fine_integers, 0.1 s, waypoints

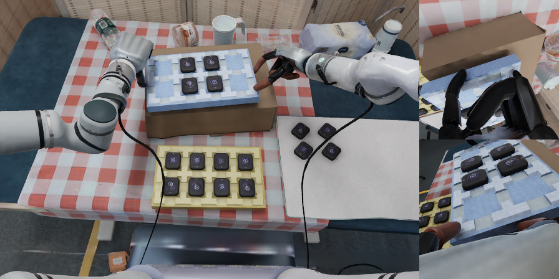R 523 -123 156, -7 85 -52, 96 -9 -27, 69, tips -6 81 137, -11 137 158, -17 76 90, -33 82 79, -47 83 64. L 549 174 154, 22 -39 -89, 96 -7 27, 75, tips 30 82 134, 44 145 144, 33 86 79, 49 84 69, 60 88 52. Camera 13 15 723, 50 -2 -87, 0 -100 2
52317,-12295,15585,-17321,-13498,-6820,6888,-584,8074,13738,-1126,13658,15755,-1742,7589,8998,-3253,8208,7888,-4718,8311,6442,54940,17368,15431,20139,17752,-1288,7479,3012,8172,13441,4427,14462,14351,3284,8566,7894,4938,8440,6917,5961,8832,5208

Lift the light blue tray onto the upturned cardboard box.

53062,-11140,14413,-17076,-13532,-6662,7398,-583,8142,13678,-1129,13644,15755,-1741,7589,8996,-3254,8208,7890,-4717,8311,6442,56098,16380,14375,20254,17477,-1495,7371,3010,8167,13446,4425,14472,14351,3284,8566,7894,4938,8440,6917,5961,8832,5208
